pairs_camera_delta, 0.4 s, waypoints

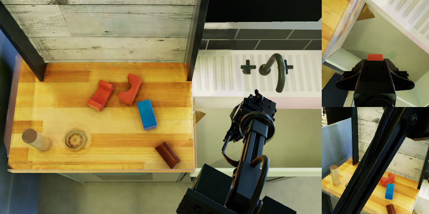R 166 50 707, 1 29 96, 82 -55 16, 29. Camera 817, 1 -30 -95

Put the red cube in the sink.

position x=+37 y=+22 z=+55 rotation rx=-0.4 ry=+0.3 rz=+3.7 grip=-11
